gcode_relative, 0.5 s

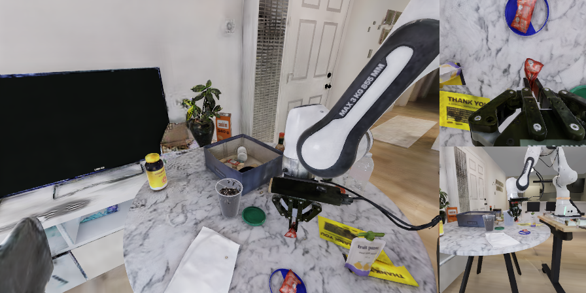R 458 124 78, -14 15 -98, 93 37 -7, 12. Camera 334 529 529, 65 -61 -45, -70 -72 -3

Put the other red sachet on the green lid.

G91 G1 X64.0 Y-5.9 Z-0.1 A-0.7 B-0.7 C-20.8 S0.0
